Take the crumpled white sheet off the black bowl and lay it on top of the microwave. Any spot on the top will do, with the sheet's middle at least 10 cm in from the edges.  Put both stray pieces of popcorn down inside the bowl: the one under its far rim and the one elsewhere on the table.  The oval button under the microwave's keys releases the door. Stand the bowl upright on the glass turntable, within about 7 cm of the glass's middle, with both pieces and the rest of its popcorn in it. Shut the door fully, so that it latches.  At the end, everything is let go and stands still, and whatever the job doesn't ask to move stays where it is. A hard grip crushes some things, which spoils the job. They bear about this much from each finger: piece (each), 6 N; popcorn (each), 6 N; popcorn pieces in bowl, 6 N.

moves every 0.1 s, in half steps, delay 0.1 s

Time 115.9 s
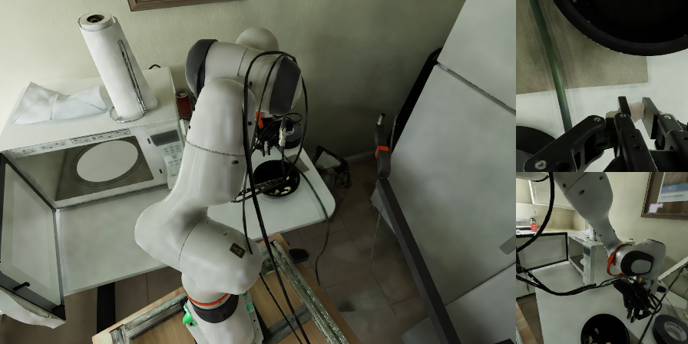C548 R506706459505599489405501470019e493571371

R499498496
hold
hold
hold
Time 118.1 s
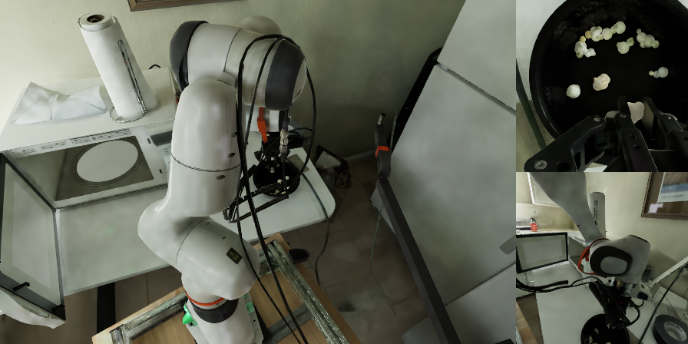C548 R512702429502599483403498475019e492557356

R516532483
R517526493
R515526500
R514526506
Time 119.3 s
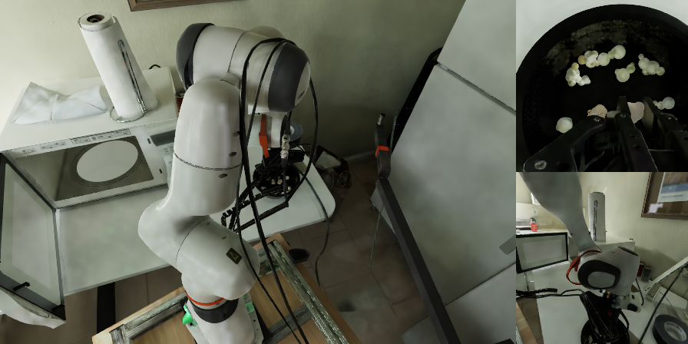C548 R513711423502599484403498474019e494558357

R512514517
R512512517
R512512517
R509512516
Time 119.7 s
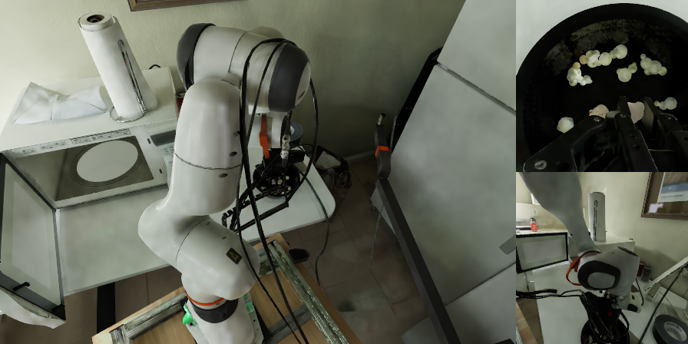C548 R513711423502599484403498474019e494559357

R507510515
R504506513
R501502510
R500500506
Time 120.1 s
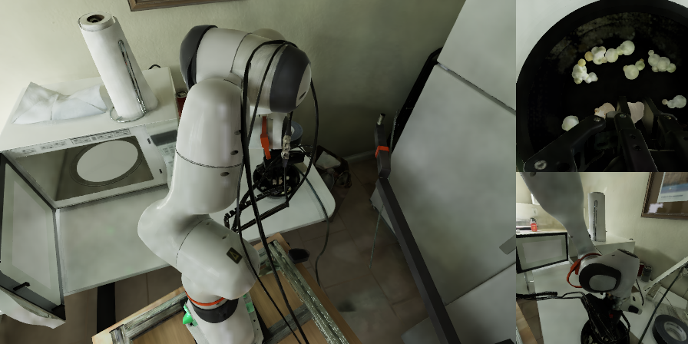C548 R514713424504599485403500474019e495560358

hold
hold
R501498496
R501498496
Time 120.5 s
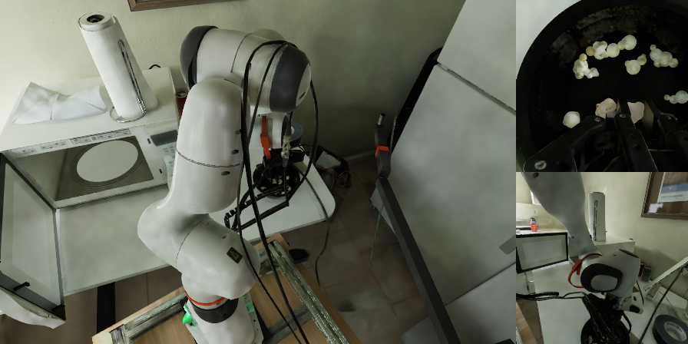C548 R514713425504599485403500475019e495560359

R501498496
R501498496
R499498496
R499498496
R499498496
R492494494
R485492492
R485492492498500501508
R487492492498500501508
R491492490498502501506
R493492492
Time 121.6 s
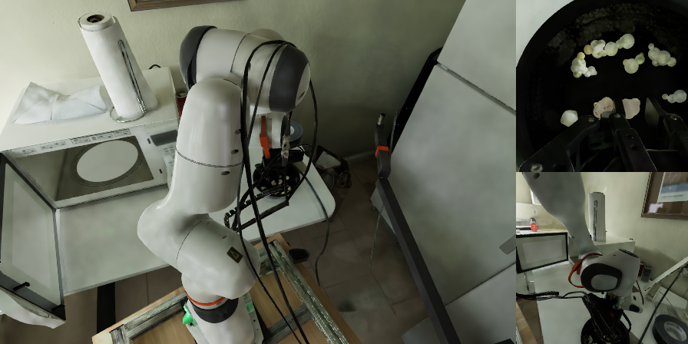C548 R513713426504599485403500474028e494560359

R493492492
R493492492
R493492492
R492492494
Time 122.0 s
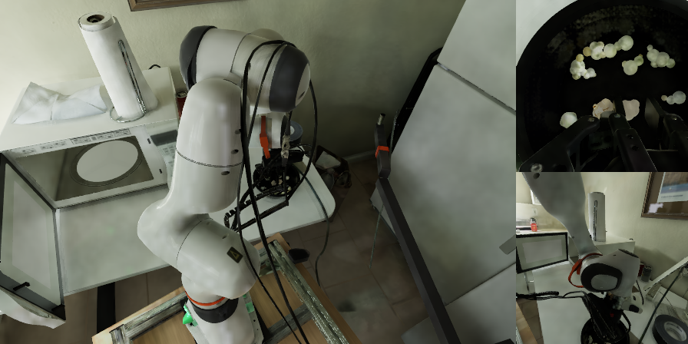C548 R513713425504599485403500475027e494560359

R494492495
R495494497
R499468503
R499442509
